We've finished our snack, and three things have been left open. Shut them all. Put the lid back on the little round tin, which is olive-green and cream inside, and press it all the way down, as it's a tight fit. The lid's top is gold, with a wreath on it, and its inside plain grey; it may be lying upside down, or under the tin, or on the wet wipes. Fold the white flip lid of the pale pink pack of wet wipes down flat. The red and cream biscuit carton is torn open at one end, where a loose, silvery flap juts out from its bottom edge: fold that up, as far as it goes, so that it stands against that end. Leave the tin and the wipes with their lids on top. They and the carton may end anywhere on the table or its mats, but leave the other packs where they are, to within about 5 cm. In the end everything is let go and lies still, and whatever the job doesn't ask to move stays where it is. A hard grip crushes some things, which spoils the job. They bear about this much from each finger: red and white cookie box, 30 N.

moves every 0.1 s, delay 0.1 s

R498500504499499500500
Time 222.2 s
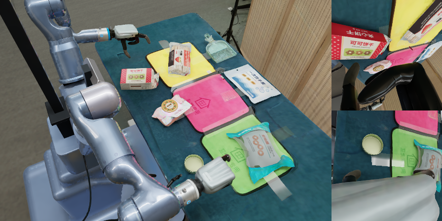C552 R539699344507582557581462545104e490622287 L463698501555575463579467551103e385620498

R497501509
R494502518497497500500
R491502525496496500500
R489501530496495500495
R489502530496495500495
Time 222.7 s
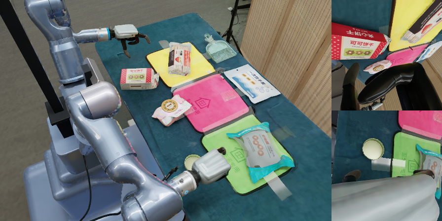C552 R535700353505586551578464552104e491623289 L463698501555575463579467551103e385620498

R489502530496495501500
R488502531496495501500
R488501531496495500500
R488502531497495500500
R489502531497495501495
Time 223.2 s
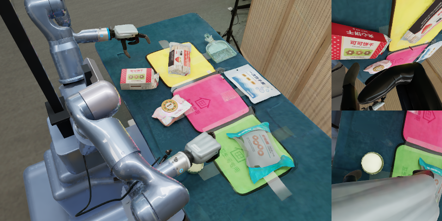C552 R529701367503590543572469562102e495626292 L463698501555575463579467551103e385620498

R489502531496495501495
R488501531496495500500
R487502531496495500500
R487502531496495501500
R488502532497494501500
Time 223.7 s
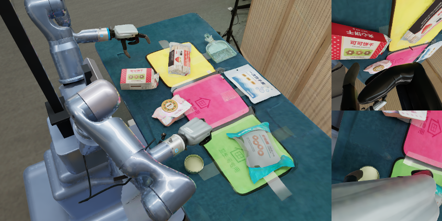C552 R524703382501594533566474571097e500632299 L463698501555575463579467551103e385620498

R488502532497494501495
R488503531496495500495
R487503531496495500500
R487502531496495501500
R488502531496495501500
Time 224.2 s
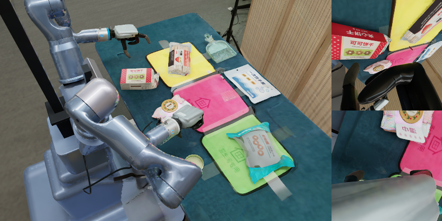C552 R518704395499597525559480578092e504638308 L463698501555575463579467551103e385620498

R488502531497495500500
R488503531496495500500
R489504530496495500500
R489504530496495500500
R489506529495496500500
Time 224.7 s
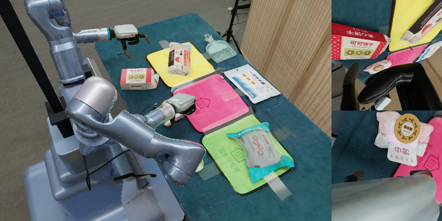C552 R512707411498599516550488586092e509644325 L463698501555575463579467551103e385620498

R489506530496496500500
R489506529496495500500
R489507528495495499500
R489508529495495499500
R489510527496495500500
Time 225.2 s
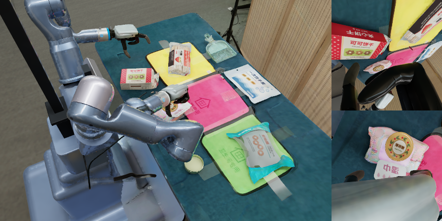C552 R506710425498600506543495590092e510647341 L463698501555575463579467551103e385620498

R491511522496495500500
R493509516497497500500
R495508512498498500500
R496509509497497500500
R497508508497497500500
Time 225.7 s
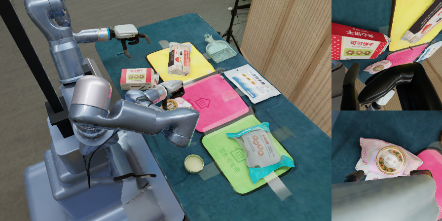C552 R503715433498600501538500593092e509648351 L463698501555575463579467551103e385620498

R498506507
R498506506
R497505504499499500500
R497505504e501496509
R498506504499498500500e501496509
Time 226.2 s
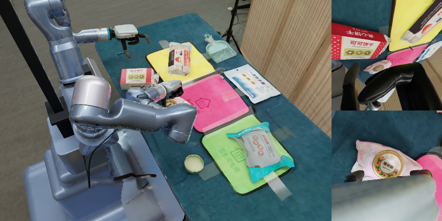C552 R502718436498600499536501593092e508648354 L463698501555575463579467551103e385620498

R500505502
R500503501
hold
hold
hold
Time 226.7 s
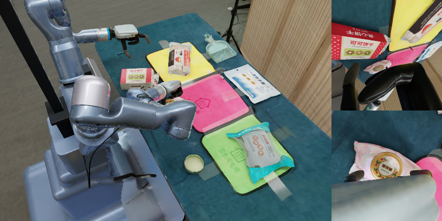C552 R502719436499600498535502594092e508647356 L463698501555575463579467551103e385620498

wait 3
R500503500
R500505500
R500506500
R500506500
R500507500
R500506500e499499506
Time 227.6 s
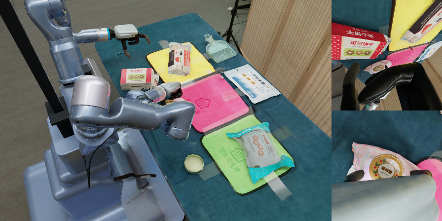C552 R501722436499600498534502594092e507648356 L463698501555575463579467551103e385620498

R500505499e500497507
R501503499
R503503499
R503503499
R502503499
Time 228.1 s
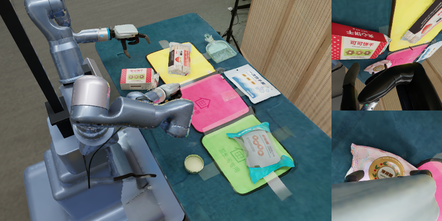C552 R501724437499600498534502594092e507648358 L463698501555575463579467551103e385620498

R501504499
R500500500
R500500500
hold
hold
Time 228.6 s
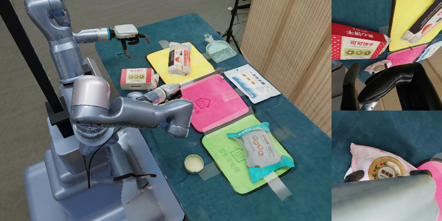C552 R501724437499600498534502594092e507648358 L463698501555575463579467551103e385620498

R500500499500500500468
R500500499500500500468
R500501499500500500488
R500501499500500500488
R500501499500500500488
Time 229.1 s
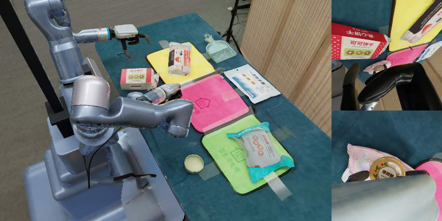C552 R501724437499600499534502594074e507647358 L463698501555575463579467551103e385620498

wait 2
R500497500
R500493500
R501482498
R503472496
R507466488501499499490
R509465479501498499490
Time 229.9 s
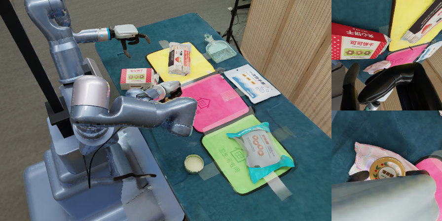C552 R501717434498600498534503594074e510644356 L463698501555575463579467551103e385620498

R512474473501498499490
R512483472
R511490472501499500490e509480472
R510492473501498500490e507481472
R512495471
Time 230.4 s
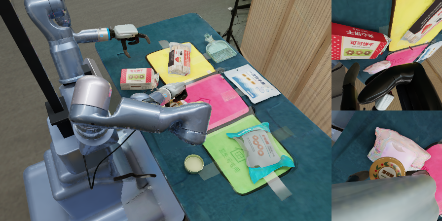C552 R506708421498600499531502595074e516634342 L463698501555575463579467551103e385620498

R511497472500498499490
R510499472
R510499472501498499490
R510500472
R511502471
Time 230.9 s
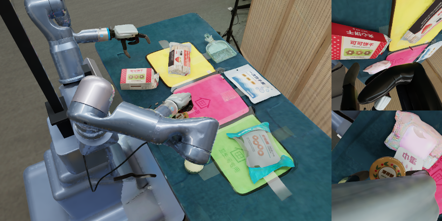C552 R512708405498600500528501596074e516626324 L463698501555575463579467551103e385620498

R511503471500498499490
R512503471
R512505471499498498490
R512505472
R512506471500498498490
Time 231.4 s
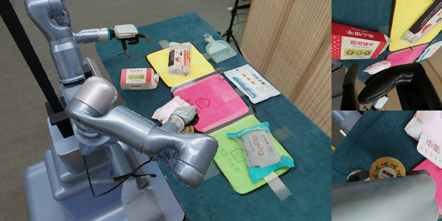C552 R516710391498600500526500597074e512620310 L463698501555575463579467551103e385620498

R512507471500498498490
R511509471499498498490e493491489
R512509472499498498490e495492493
R512509474499497497490
R511508477499498497490
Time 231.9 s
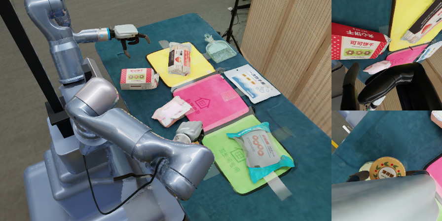C552 R521715377498600500523500597074e508617304 L463698501555575463579467551103e385620498

R508506484
R507505489
R506505491501498499490
R504505493
R504504494
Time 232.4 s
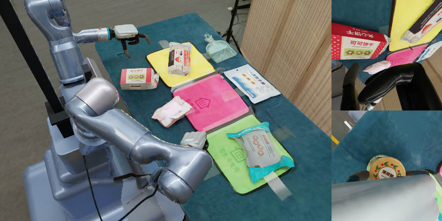C552 R524719370499600500522500598074e507617302 L463698501555575463579467551103e385620498

R503503496
R502502497
R502502498
R502503498
R502503497
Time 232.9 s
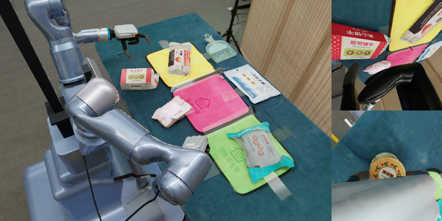C552 R526721367499600500522500598074e507618302 L463698501555575463579467551103e385620498

hold
hold
R501498502
R501498502
R501499502
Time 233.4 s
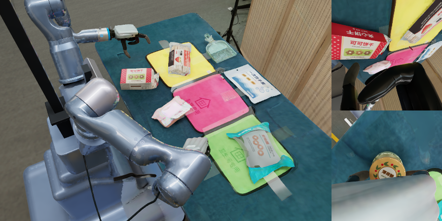C552 R526721367499600500522500598074e506619302 L463698501555575463579467551103e385620498

hold
R500502501
R500506501
R500508501
R499508500
R499506500
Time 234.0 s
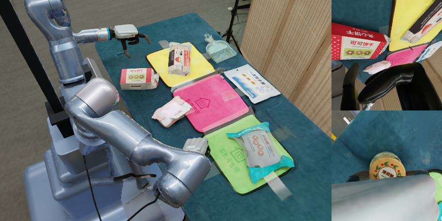C552 R526724367500600501521499598074e506621303 L463698501555575463579467551103e385620498

R499505499
R499504499
R499505499
R499504500
R499505499
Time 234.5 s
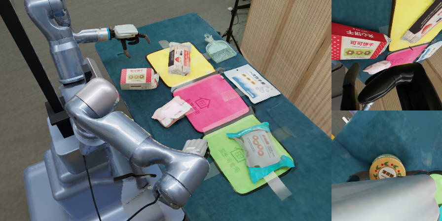C552 R526725367500600501521499598074e506623303 L463698501555575463579467551103e385620498

R499506498
R498507498
R498508497
R497508497
R497508497
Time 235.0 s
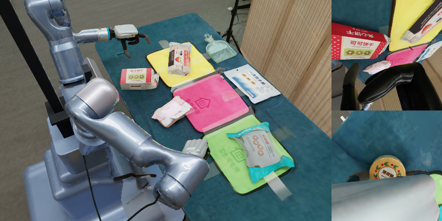C552 R527726368501600502521498598074e506625303 L463698501555575463579467551103e385620498

R497509497
R500500500500500500490
R500500500
hold
hold
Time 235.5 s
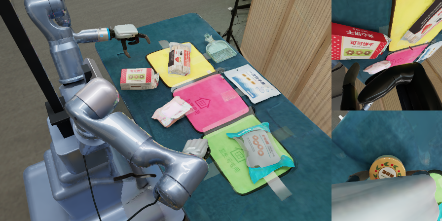C552 R527726369502600503521497598074e506625303 L463698501555575463579467551103e385620498

R499498498
R499496497
R500493497
R499493497
R500496498
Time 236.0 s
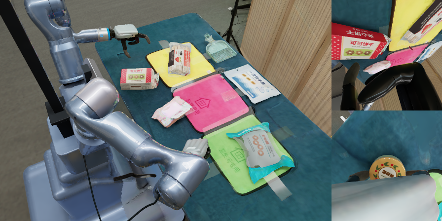C552 R527724368501600502521498598074e506624303 L463698501555575463579467551103e385620498

R500498499
hold
hold
R500502500
R500504500
R500504500
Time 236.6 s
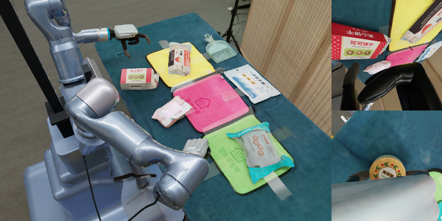C552 R527725367501600502521498598074e506623303 L463698501555575463579467551103e385620498

R500503501
R500502501
R500502500
R500502500
R500503500
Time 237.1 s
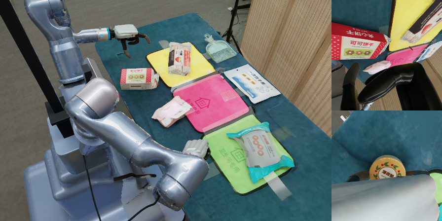C552 R527726367501600502521498598074e506625303 L463698501555575463579467551103e385620498

R499503500
R499503500
R500500500
hold
hold
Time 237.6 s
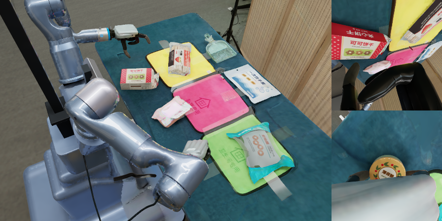C552 R527726367501600503521497598074e506625303 L463698501555575463579467551103e385620498

hold
R500500500500500500520
R500500500500500500520
R500500500500500500511
R500500500500500500505
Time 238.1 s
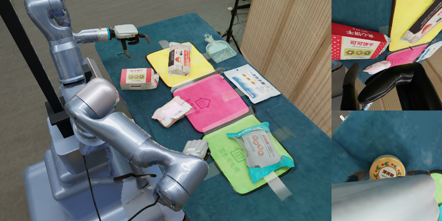C552 R527726367501600503521497598083e506625303 L463698501555575463579467551103e385620498

hold
hold
R500495500 L502501498501501503500
R500491500 L504502496501502505500
R503483493500503499500 L508503492502504510494
R504477487500505499500 L511505490504505515494
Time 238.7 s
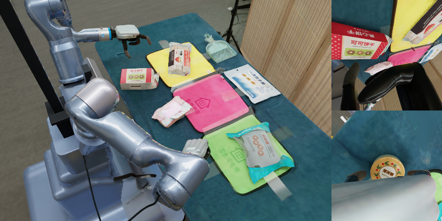C552 R527723367502600502522497597084e505622302 L465699499547580464584473548102e389616499

R506480479500506500500 L514504488504506516494
R508484474500507500500 L514504488504506517500
R507490471500507499500 L514504487503506518494
R506493471500507499500 L514504486503506517500
R507495471500507500500 L514504486504506517495
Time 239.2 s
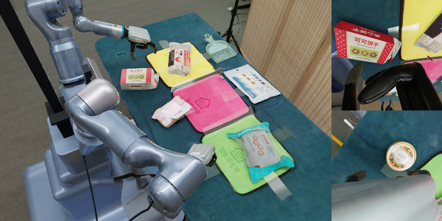C552 R530716354502600503534497594084e502614297 L472702493515593467593498536090e404604502

R508495470500507500500 L514504486503506517500
R508495470500507499500 L515503486503506517500
R507496470499507499500 L514504486504506517500
R507496470499507499500 L514505485504506518500
R507496471500507499500 L514505487504505517500
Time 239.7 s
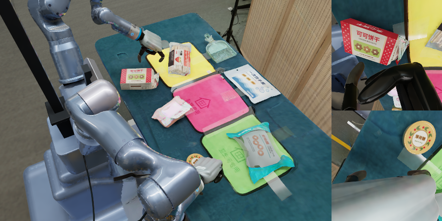C552 R534713340502600502546497589084e498611293 L479704487481595474593526526087e427593496

R505498481500504499500 L509502491502503510500
R504498484500503499500 L506504491501503509500
R504497484500503500500 L505506494503503510500
R504497483499504500500 L509504491502504509500
R503497488 L504504493501502507500
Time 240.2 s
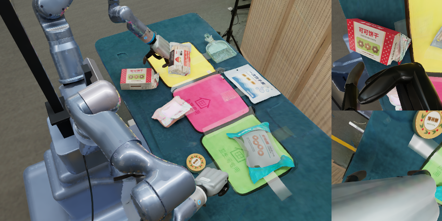C552 R536712331502600502552497585084e496610291 L483706483461590480588542521087e444586485

R503498490500502499500 L504504495502502507500
R503498491500502499500 L503506495502503508500
R502499492 L504505495501502506500
R502499493500502500500 L502504496501502506500
R501498493 L503504496501502506500
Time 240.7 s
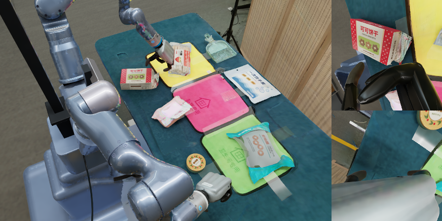C552 R538712327502600502555497583084e495610290 L485709482450585485583552519087e454585475

R501498494 L503505496501502505500
R501499496 L502506497502502506500
L501504498501501504500
L501501498
hold
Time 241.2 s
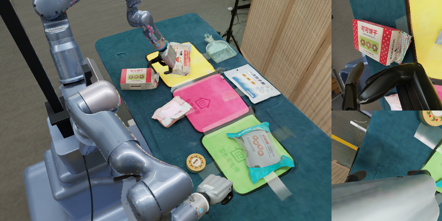C552 R538711325502600502556497583084e495609290 L486710480444582487580557518087e459586467

hold
L499505500
L499510500
L497519500
L497525500
L493523500
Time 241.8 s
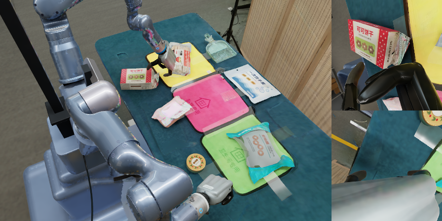C552 R538711325502600502556497583084e495609290 L485717480444582487580558518087e460591469

L491519500
L488510500
L486503499
L487496500
L490491501
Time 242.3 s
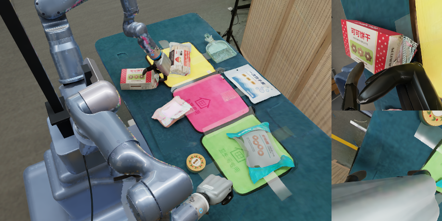C552 R538711325502600502556497583084e495609290 L478722480444582487579558518087e458595473

L491488501
L490488500
L490491500
L492494500
L494496500
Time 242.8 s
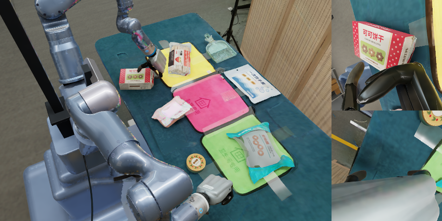C552 R538711325502600502556497583084e495609290 L473717480444582487580558518087e456592476

L495498500
L495499500
L494499500
L495499500
L496500500
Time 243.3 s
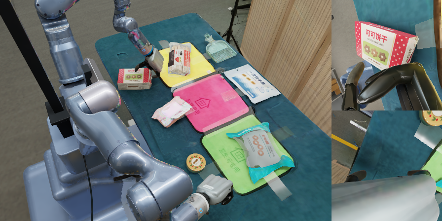C552 R538711325502600502556497583084e495609290 L471716480444582487580558518087e454591477

hold
hold
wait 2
L503497500
L507494500
L515488498500501499500
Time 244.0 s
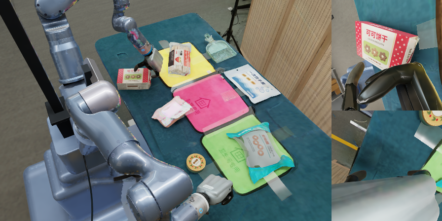C552 R538711325502600502556497583085e495609290 L471716479444582487580558518087e454589476

L521482496500503499500
L523480488500506498500
L521481482500507498500
L518486477499508498495
L516489477499508498495
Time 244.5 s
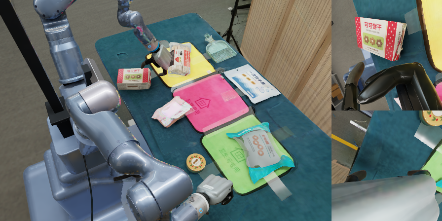C552 R538711325502600502556497583085e495609290 L482707473445583492583555510085e456582469

L515491475500508498500
L516492474500508498500
L516494474499509498500
L516495474499509498500
L516496474500508498495
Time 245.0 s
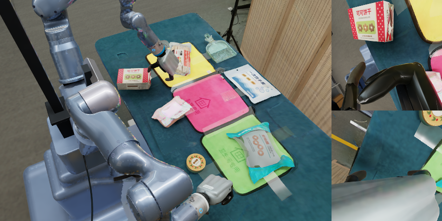C552 R538711325502600502556497583085e495609290 L490703461448585499585552497082e459579462

L516496473500508498495
L515496473499509498500
L515497473499509498500
L515498473500508498500
L516498472500508498500
